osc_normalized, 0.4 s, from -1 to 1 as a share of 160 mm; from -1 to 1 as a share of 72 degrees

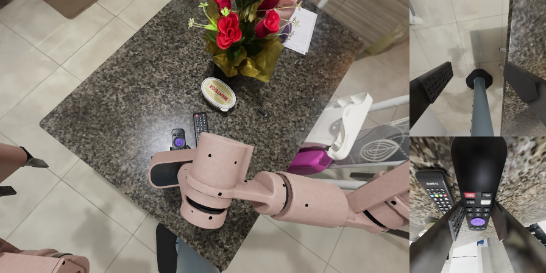R 467 30 72, 39 8 -92, -2 100 8, 38. L 434 412 94, 2 1 -100, 65 -76 1, 82. Camera 378 28 625, 22 -13 -97, -11 -99 11

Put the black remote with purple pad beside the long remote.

[0.267, -0.037, -0.124, -0.036, 0.031, 0.001, 0.34, 0.000, 0.000, 0.000, 0.000, 0.000, 0.000, -0.99]
